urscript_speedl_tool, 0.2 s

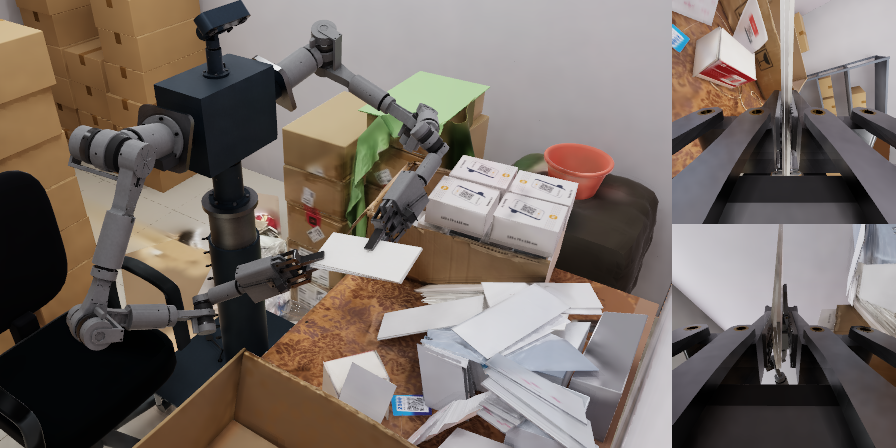R -36 876 1134, 90 -43 -7, 44 90 7, 12. L 81 818 1106, -53 32 -78, -43 -90 -7, 5. Camera 1091, 0 56 83, 100 0 0

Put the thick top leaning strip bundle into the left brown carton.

speedl(in_tool([0.000, 0.000, 0.000, 0.00, 0.00, 0.00]), a=5) # right
rq_move(255) # right
speedl(in_tool([0.001, -0.001, -0.001, 0.00, 0.00, 0.00]), a=5) # left
rq_move(255) # left
